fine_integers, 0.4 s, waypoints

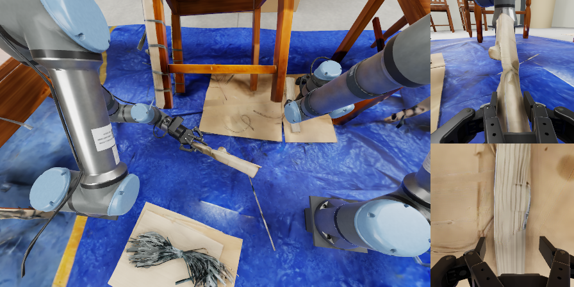R 516 -367 39, 10 1 -100, 7 -100 0, 75. L 258 79 79, -43 -88 -22, -90 44 0, 38. Camera -12 -47 812, 37 9 -92, 11 -99 -5
51617,-36729,3857,-31340,-1048,-1543,7457,25800,7946,7870,9825,-15814,7932,3798

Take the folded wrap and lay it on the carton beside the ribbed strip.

46876,-35946,10799,-31010,-2003,-2834,7453,33974,8733,9320,9004,-16759,6882,0
